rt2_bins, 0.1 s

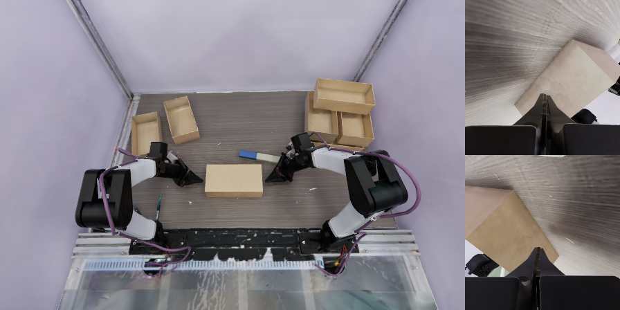R 239 -111 32, 8 64 -76, -44 -66 -60, 0. L 240 170 35, 21 -64 -74, 59 -52 62, 0. Camera -113 16 856, 49 2 -87, 0 -100 -3

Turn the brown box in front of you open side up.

0 128 128 128 128 128 128 255 128 128 128 128 128 128 255
